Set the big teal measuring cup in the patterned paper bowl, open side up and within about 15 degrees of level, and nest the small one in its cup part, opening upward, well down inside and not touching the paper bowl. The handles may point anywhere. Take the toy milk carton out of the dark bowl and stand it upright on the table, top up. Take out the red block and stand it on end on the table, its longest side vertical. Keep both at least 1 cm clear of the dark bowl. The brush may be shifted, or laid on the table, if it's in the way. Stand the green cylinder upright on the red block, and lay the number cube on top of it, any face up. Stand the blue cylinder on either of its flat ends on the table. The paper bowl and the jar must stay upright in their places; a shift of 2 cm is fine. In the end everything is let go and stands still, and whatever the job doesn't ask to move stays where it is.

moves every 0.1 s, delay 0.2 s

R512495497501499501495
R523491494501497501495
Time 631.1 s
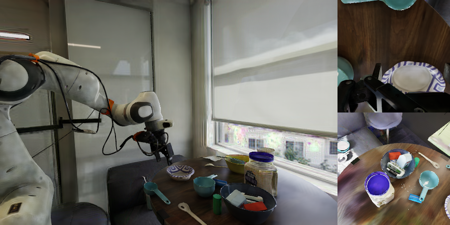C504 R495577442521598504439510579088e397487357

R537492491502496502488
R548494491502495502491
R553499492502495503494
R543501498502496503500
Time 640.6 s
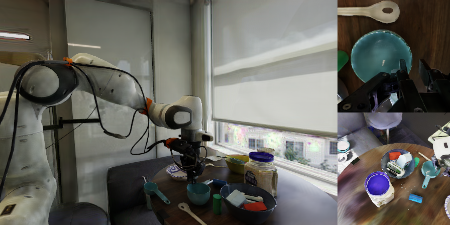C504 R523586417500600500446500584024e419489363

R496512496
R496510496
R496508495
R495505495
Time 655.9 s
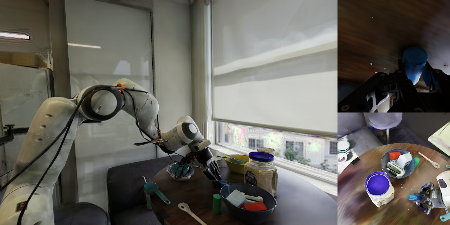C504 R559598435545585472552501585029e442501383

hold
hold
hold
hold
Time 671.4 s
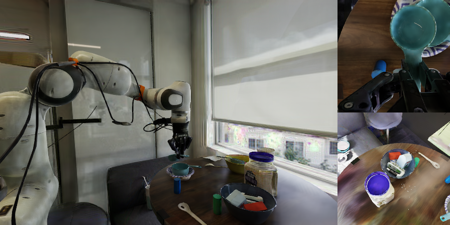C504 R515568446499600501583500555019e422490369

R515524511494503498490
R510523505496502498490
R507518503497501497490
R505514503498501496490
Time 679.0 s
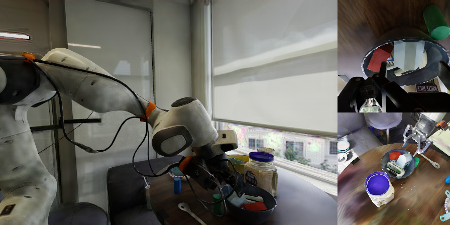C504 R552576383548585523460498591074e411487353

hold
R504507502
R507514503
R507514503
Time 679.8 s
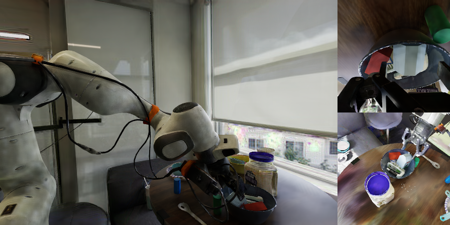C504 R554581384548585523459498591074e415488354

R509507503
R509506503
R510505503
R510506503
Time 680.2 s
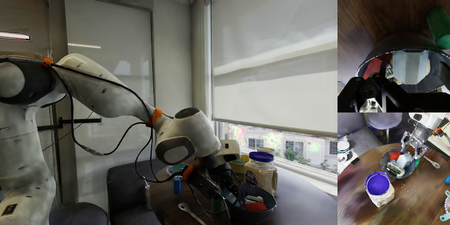C504 R555584385548585523460498591074e417488356

R509504502
R508502502
R507500501
R506498501
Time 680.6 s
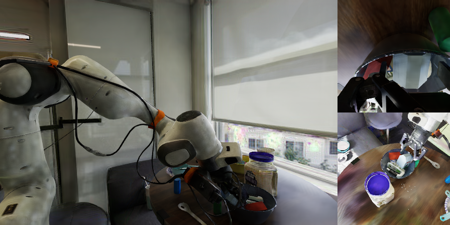C504 R556586386548585523460498591074e419488356

R505498501
R505498501
R504498501
R502500501
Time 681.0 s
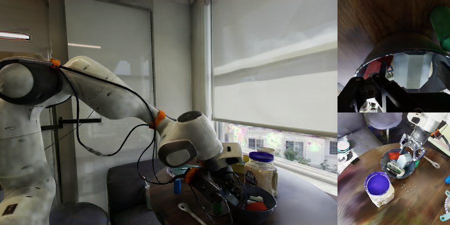C504 R557586386548585523460498591074e420488357

R501500501
R500501500501500501460
R499500500501500501460
R498500500500500501460
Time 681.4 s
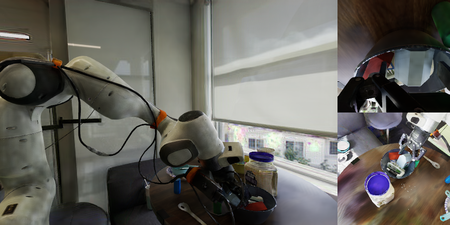C504 R558586386548585523460498592070e421489357

R498500500500500501460
R497501501500500501460
R497501500500500501460
R498501500500500501460
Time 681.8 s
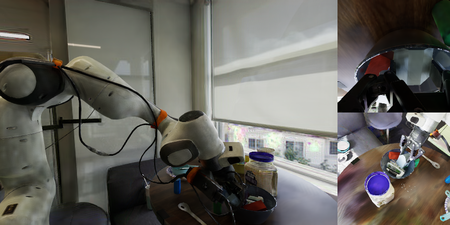C504 R558585386548584523460498592051e421489357

R498501500
R498501500
R498501500
R498501500
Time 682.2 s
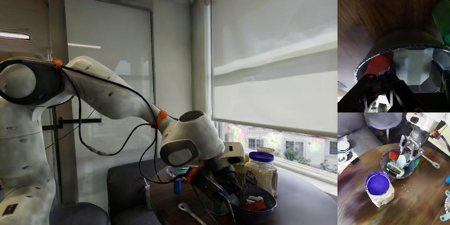C504 R558585386548585523460498592051e421489357

R498501500
R498501500
R498501500
R498501500
R498501500
R498501500
R498501500
R498501500
R498501500
R498501500
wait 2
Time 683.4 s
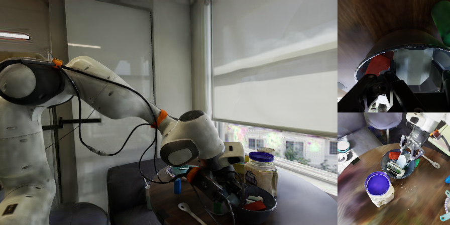C504 R558585386548585523460498592051e421489357

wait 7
R500487505
R502474509500499501490
R503454520498496503490
R508434528498493504490
R512425539496490505490
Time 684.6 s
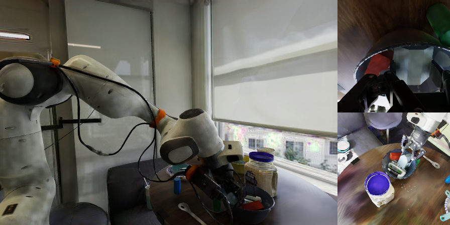C504 R556584388544587522458497591051e419488357

R515424547495487506490
R517442550494488506490
R519461553494489505490
R522477554494489505490
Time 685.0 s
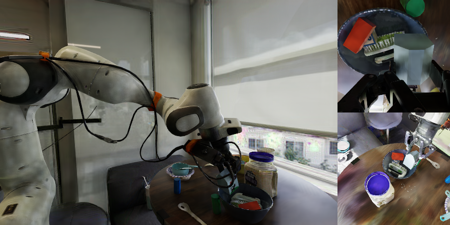C504 R553567398534591523449497586051e417488357

R524487542495492502490
R525493542495493502490
R524495545495492502490
R522494551495491503490
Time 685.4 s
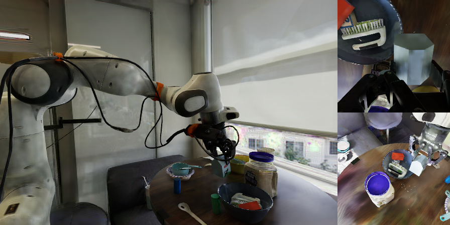C504 R552562411524595520440498580051e422489361

R522492544497493501490
R522498545497492501490
R521504546496491502490
R520509550495489503490
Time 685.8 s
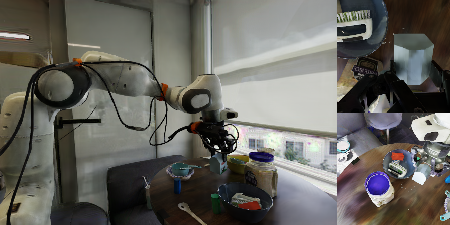C504 R553563422517597516434499575051e431492367

R521505542496491501490
R521513540496491500490
R521520536496490500490
R519526536495489501490
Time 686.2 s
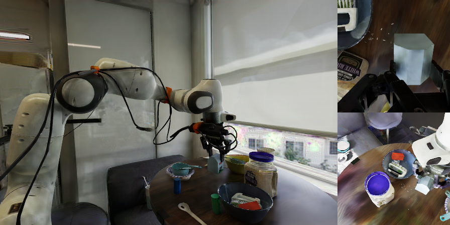C504 R553569432510599511428500570051e438496373

R518519531497490501490
R518519528498491500490
R518517524499492499490
R517515521500493498490
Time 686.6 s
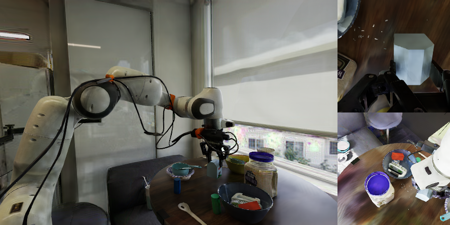C504 R554578438505600505424501565051e443500378

R516513520500494498490
R516510520501494497490
R516504519502495497490
R516502518503495496490
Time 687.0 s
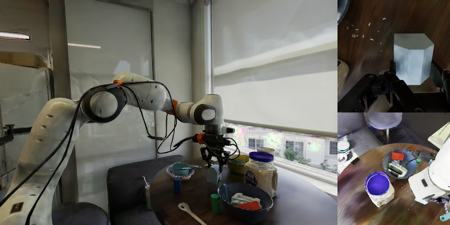C504 R554585439503600502422501563051e446503380

R517501517503495496490
R517502517503495496490
R517503517503496495490
R517504517503496495490
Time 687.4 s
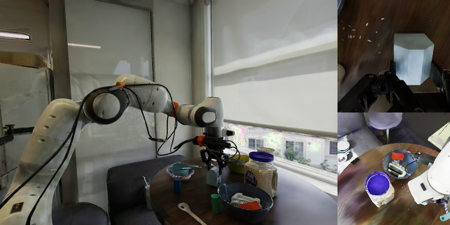C504 R553587440502600502422500562051e447504381

R517504517504496495490
R517502517504496495490
R516500516504496495490
R516499516504496495490
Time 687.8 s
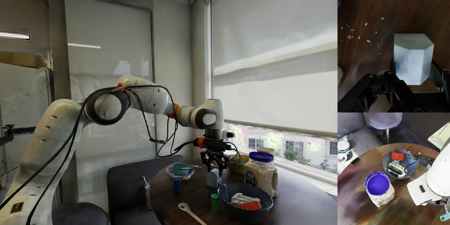C504 R554589440502600501422500562051e448504382

R515499516504496495490
R515499516504496495490
R515499516504496495490
R512499513503497496526
R509498510502498498526
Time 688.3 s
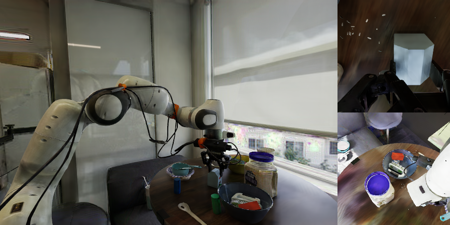C504 R555589441504600502421501561051e448505382

R507498508502499499526
R505498507501499499519
R504499505501500500509
R502499503
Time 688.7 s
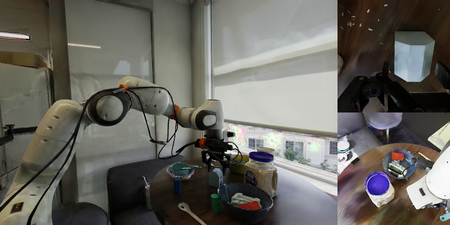C504 R557589443506600504420503559072e449505382

hold
hold
R498500500
R498500499
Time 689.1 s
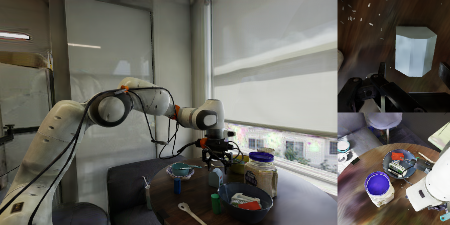C504 R558589444507600504419503559077e450506383

R498500498
R498500498
R498500498
R498500498
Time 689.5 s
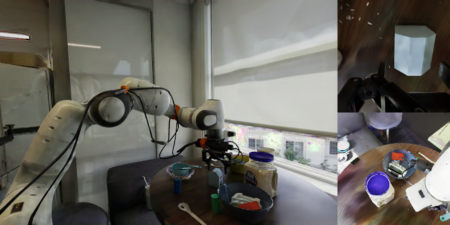C504 R558589444506600505420502559077e450506383

R498500498
R498499498
R498499499
hold
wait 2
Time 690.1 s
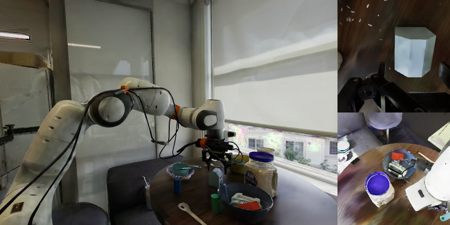C504 R558589444506600505420502560077e450506383

R499485498
R498471496
R499456480499495499500
R500447465498491498500
R501456453497490497500
R502469447496490497500
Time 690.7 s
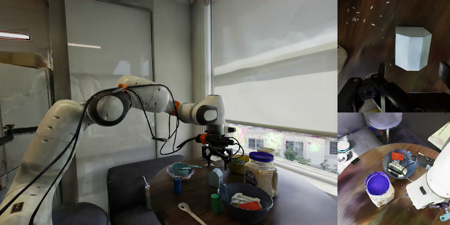C504 R558580441506600504417502556077e448504381

R501482446495489497500
R499495460495492497500
R497500459495492497500
R497501457495491497500
